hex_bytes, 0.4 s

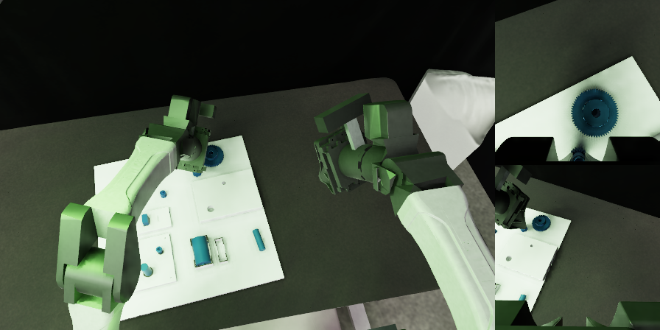R 155 627 349, -38 72 58, 84 2 54, 28. L -127 794 460, 12 87 48, 97 -1 -22, 12. Camera 827, 0 86 51, 100 0 0

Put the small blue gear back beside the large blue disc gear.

8008008008008008009E3800800800800800800FFF
